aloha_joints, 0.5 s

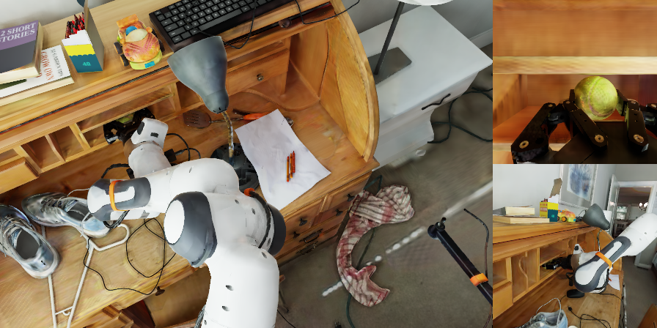R joints -32 61 41 -104 -7 225 -34, 815 30 330, 94 15 -29, -16 99 0, 60. Camera 32 -61 1311, 46 -16 -87, -33 -94 0
[-0.554, 1.070, 0.710, -1.819, -0.128, 3.928, -0.597, 0.68]

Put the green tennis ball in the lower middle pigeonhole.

[-0.557, 1.062, 0.712, -1.829, -0.127, 3.928, -0.595, 0.23]
